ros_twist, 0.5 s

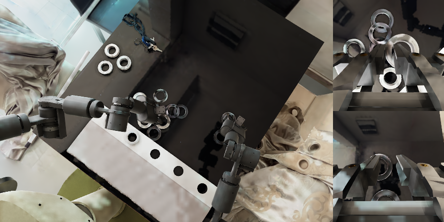R 688 -288 53, 51 -1 -86, -1 -100 0, 28. L 517 -11 82, 24 -26 -94, -74 -67 0, 14. Camera 365 -145 1202, 16 11 -98, 58 -82 0

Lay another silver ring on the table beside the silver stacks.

right_twist: {linear: {x: 0.000, y: 0.001, z: 0.016}, angular: {x: 0.00, y: 0.00, z: 0.00}}
right_gripper: {position: 0.031}
left_twist: {linear: {x: 0.003, y: 0.005, z: 0.030}, angular: {x: 0.00, y: 0.00, z: 0.00}}
left_gripper: {position: 0.011}
